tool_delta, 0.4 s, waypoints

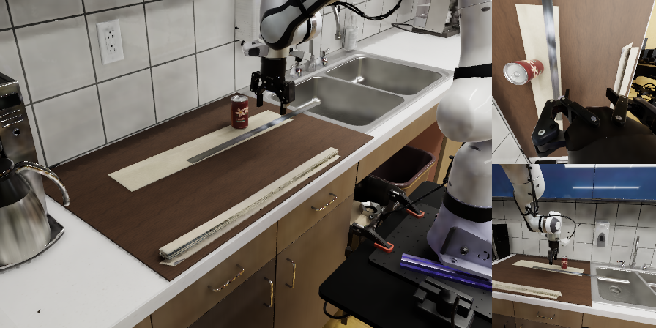R 74 564 1303, -2 100 -2, 74 0 -67, 86. Camera 881, 0 50 87, 100 0 0

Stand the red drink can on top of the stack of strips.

R532373480500504500501
